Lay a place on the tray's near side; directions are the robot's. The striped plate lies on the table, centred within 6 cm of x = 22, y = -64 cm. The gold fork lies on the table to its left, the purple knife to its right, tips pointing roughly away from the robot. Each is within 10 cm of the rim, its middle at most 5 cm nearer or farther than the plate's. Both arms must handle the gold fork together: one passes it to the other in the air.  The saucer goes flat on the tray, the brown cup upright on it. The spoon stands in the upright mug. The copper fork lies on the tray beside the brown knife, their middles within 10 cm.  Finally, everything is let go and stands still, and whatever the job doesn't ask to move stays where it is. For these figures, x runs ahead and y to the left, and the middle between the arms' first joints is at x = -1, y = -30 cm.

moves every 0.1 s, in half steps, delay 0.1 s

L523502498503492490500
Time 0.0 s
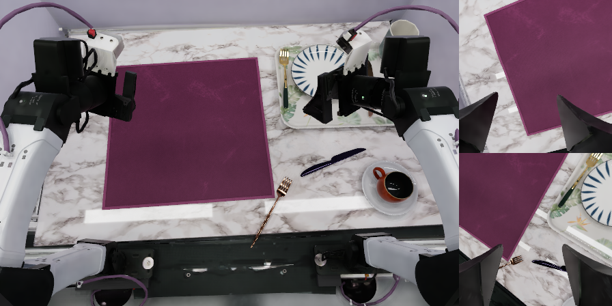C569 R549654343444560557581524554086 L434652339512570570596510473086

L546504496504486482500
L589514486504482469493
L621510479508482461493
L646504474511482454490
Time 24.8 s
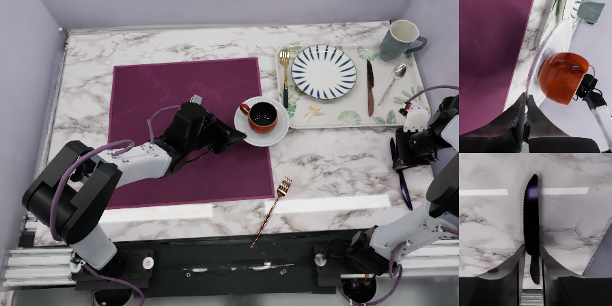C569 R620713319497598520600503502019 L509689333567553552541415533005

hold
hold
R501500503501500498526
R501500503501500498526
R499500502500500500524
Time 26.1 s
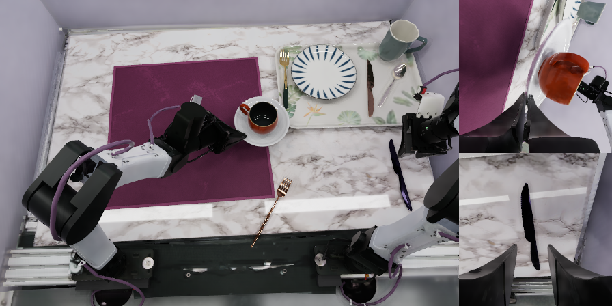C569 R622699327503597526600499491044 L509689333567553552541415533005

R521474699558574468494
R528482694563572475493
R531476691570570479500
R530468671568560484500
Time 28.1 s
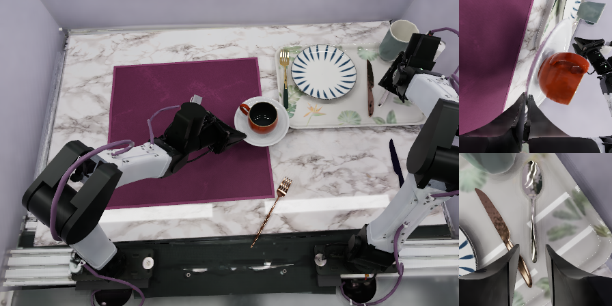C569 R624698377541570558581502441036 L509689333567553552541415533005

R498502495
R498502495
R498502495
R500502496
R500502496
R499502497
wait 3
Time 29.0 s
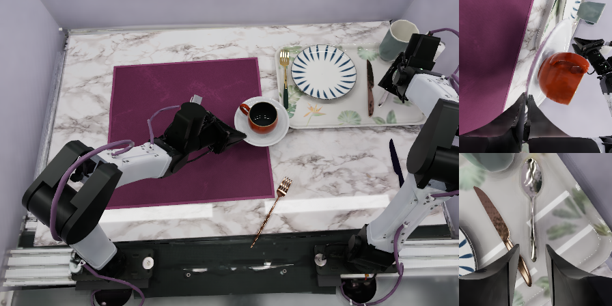C569 R624698377541571558581501441036 L509689333567553552541415533005

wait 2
R502510505504504500500
R504524511508510497500
R504542511507510499500
R501562507505510498500
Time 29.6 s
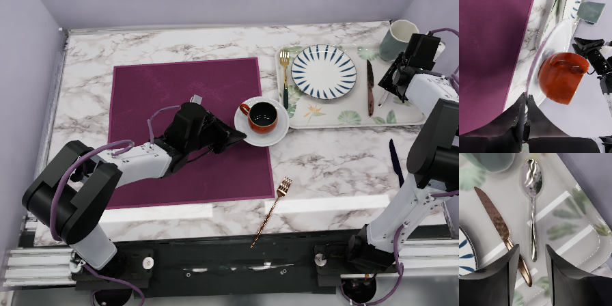C569 R624698378541570559580502440036 L509689333567553552541415533005

R496582494497506501500
R493588483493504501500
R494564486494504499500
R495540491
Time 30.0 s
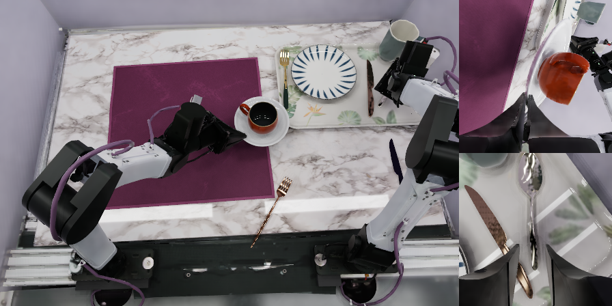C569 R624705377542570558579503439036 L509689333567553552541415533005

R497526496
R497526496
R496528494
R496528494
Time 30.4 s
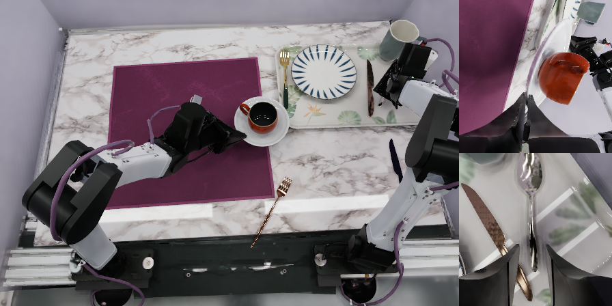C569 R625706378542570558579503439036 L509689333567553552541415533005

R495526491
R497520492
R500508496
hold
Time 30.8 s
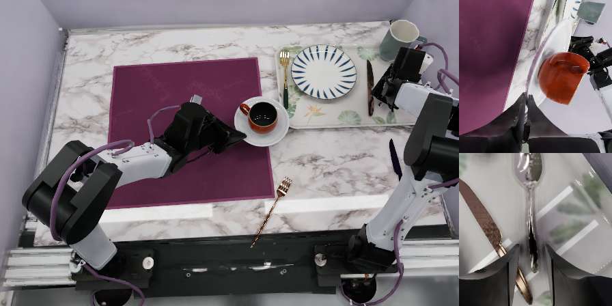C569 R624710376543570557579501438036 L509689333567553552541415533005

hold
hold
hold
R500502500499500502464
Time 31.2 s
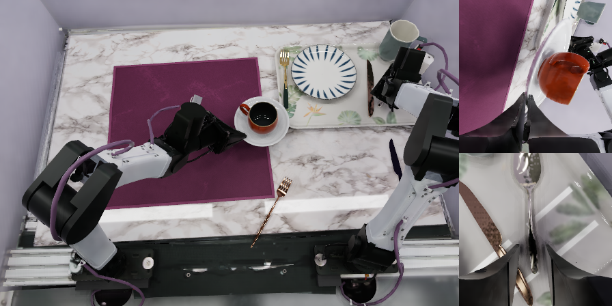C569 R624709377544570557578501438036 L509689333567553552541415533005

R500502500499500502464
R500502500499500502477
R500500500499500502491
R500500500499500502491
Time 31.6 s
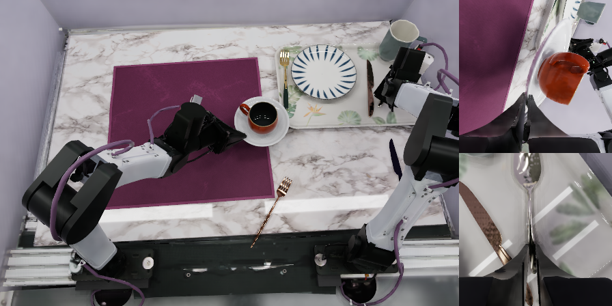C569 R624709377544570557578502438009 L509689333567553552541415533005

R500500500499500502491
R497488492495498502491
R495474487492498503491
R497452488492498503491
R496432489495498502491
R498418495500498500491
R502406505505498498491
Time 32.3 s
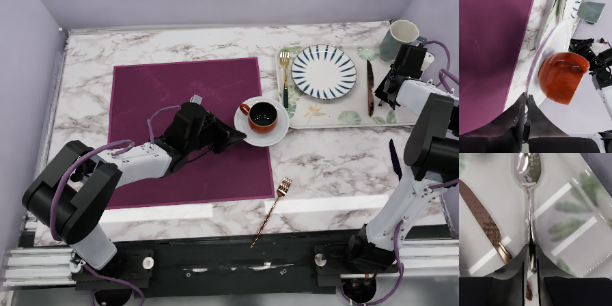C569 R624708375543573553578500438010 L509689333567553552541415533005

R505412513511500496491
R505420518512500497491
R503434512512498497491
R504442511511500496491
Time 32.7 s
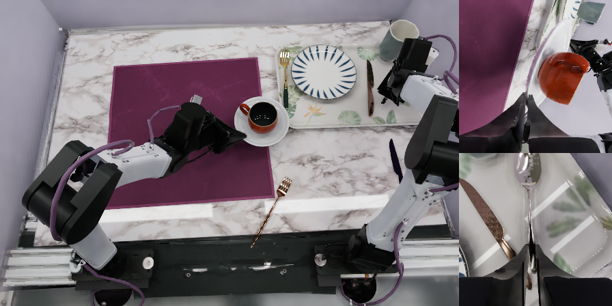C569 R624704375543574553578499438010 L509689333567553552541415533005

R503442512512498497491
R503440512512498497491
R505444513512498497491
R503458512510498498491
